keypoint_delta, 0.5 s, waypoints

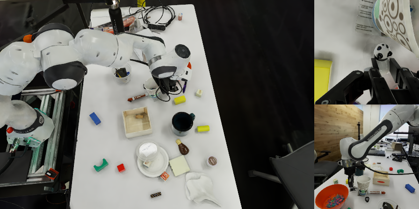R 52 967 601, -14 99 10, -49 -15 86, 25. Camera 999, 0 89 45, 100 1 0

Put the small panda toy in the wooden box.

R517434449485496525512503484
